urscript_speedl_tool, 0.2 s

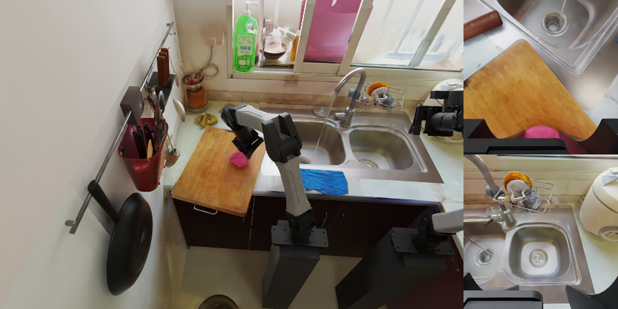R 703 721 732, 8 65 76, 100 -2 -9, 73. L 54 909 791, 35 91 22, 57 -2 -82, 52. Camera 963, 0 75 66, 100 0 0

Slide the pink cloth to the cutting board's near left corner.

speedl(in_tool([0.000, 0.000, 0.000, 0.00, 0.00, 0.00]), a=5) # right
rq_move(3) # right
speedl(in_tool([-0.157, -0.001, -0.061, 0.01, -0.20, 0.00]), a=5) # left
rq_move(75) # left
